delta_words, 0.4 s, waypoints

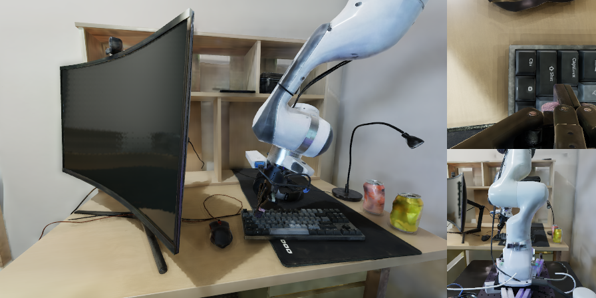R 112 297 518, -35 94 0, 1 0 100, 0. Camera 367, 0 18 98, 100 -1 0

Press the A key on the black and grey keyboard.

R left 8 down 10 away 9 tipaway 0 close 1
